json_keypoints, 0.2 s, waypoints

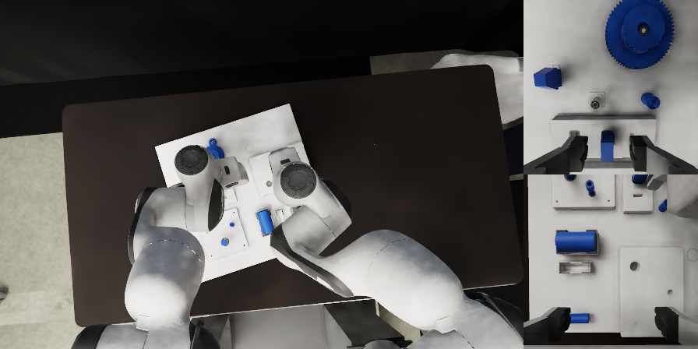R 474 -56 100, 0 0 -100, 98 21 0, 76. L 494 141 46, -17 -4 -98, 21 -98 0, 37. Camera 402 23 1285, 10 -1 -99, -10 -99 0
{"right": {"points": [474.3, -55.4, 220.1, 427.1, -66.1, 100.2, 521.1, -45.5, 100.0]}, "left": {"points": [515.4, 145.6, 163.8, 500.5, 113.5, 45.7, 488.4, 168.8, 45.7]}}

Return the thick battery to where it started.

{"right": {"points": [474.4, -55.5, 220.0, 426.4, -66.1, 100.1, 522.1, -45.3, 99.9]}, "left": {"points": [508.6, 154.1, 220.6, 492.4, 121.2, 102.9, 480.4, 176.4, 102.7]}}
